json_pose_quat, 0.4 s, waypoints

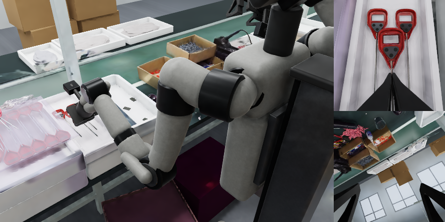R 277 -254 434, 77 3 -63, 30 86 41, 89. L 520 262 125, 64 2 -77, 5 -100 1, 2. Camera -298 552 726, 63 -53 -57, -65 -76 0
{"right": {"position": [0.277, -0.254, 0.434], "rotation": [0.410, 0.234, 0.873, 0.126], "gripper": 0.089}, "left": {"position": [0.520, 0.262, 0.125], "rotation": [0.004, -0.940, -0.024, -0.341], "gripper": 0.002}}

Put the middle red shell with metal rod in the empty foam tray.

{"left": {"position": [0.519, 0.260, 0.112], "rotation": [0.003, -0.940, -0.020, -0.340], "gripper": 0.000}}
